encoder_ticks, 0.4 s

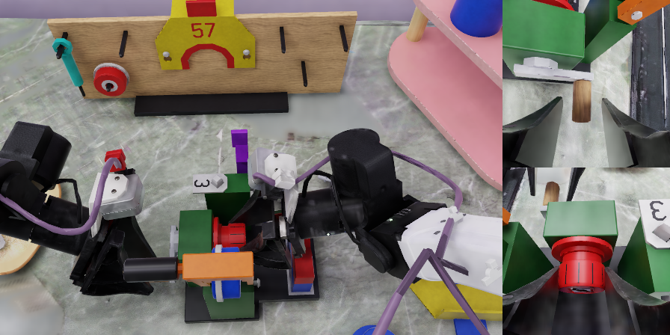R joints 32 98 42 29 -58 -22, 251 16 107, -5 97 -25, 100 5 -4, 46. L joints -11 86 50 -49 61 62, 205 131 108, -12 -87 -48, -94 -5 33, 44. Camera 5 -10 706, 51 1 -86, 1 -100 -1
2414,3167,2524,2375,1391,1801,46,1922,3027,2615,1487,2745,2757,44

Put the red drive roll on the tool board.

2376,3137,2498,2309,1336,1741,34,1922,3027,2615,1487,2745,2757,44
